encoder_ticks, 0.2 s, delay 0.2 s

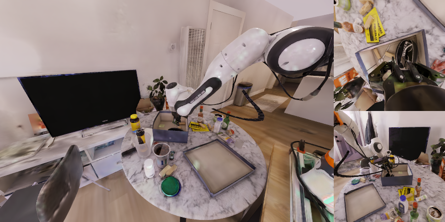R joints 24 43 -15 -92 -15 136 4, 701 67 130, 10 -35 -93, -31 88 -36, 32. Camera 260 602 582, 65 -61 -45, -69 -72 -2
2316,2542,1874,1003,1874,3599,2088,32

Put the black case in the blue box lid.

2308,2543,1882,1009,1877,3613,2057,31
